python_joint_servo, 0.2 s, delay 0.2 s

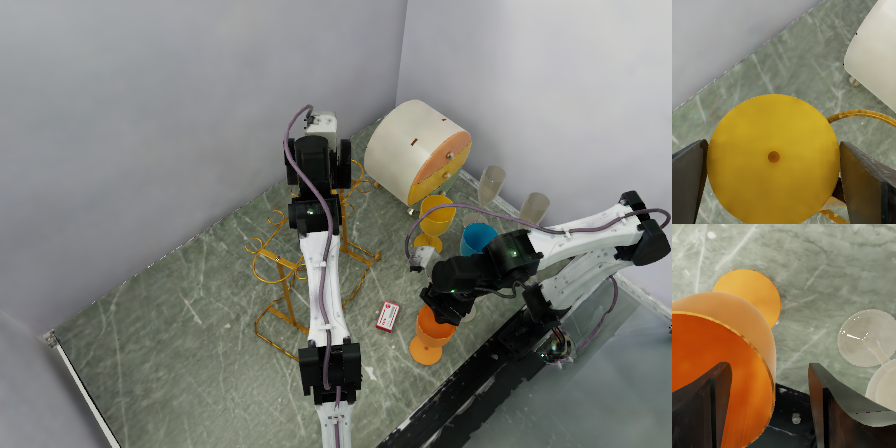R joints 61 67 55 -54 16 35, 142 -106 153, 43 21 -88, 37 -93 -4, 43. L joints -37 126 140 -35 6 2, 491 -62 351, 70 -62 -34, -66 -75 0, 75. Camera -65 369 1153, 43 -37 -82, -65 -76 0
right.servo_j([1.062, 1.173, 0.968, -0.945, 0.274, 0.618])
right.gripper.move(0.043)
left.servo_j([-0.639, 2.201, 2.446, -0.603, 0.097, 0.040])
left.gripper.move(0.075)

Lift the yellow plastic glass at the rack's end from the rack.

right.servo_j([1.097, 1.142, 1.086, -1.094, 0.305, 0.659])
right.gripper.move(0.046)
left.servo_j([-0.618, 2.185, 2.386, -0.458, 0.121, 0.037])
left.gripper.move(0.060)
